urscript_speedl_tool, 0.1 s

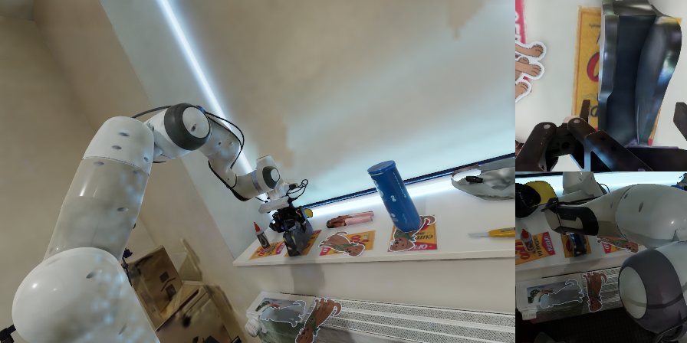R 13 340 885, -3 100 1, -83 -3 56, 80. Camera 400, -2 4 100, 89 45 0

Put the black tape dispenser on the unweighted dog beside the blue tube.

speedl(in_tool([-0.002, 0.001, 0.040, -0.02, -0.02, 0.04]), a=5)
rq_move(23)
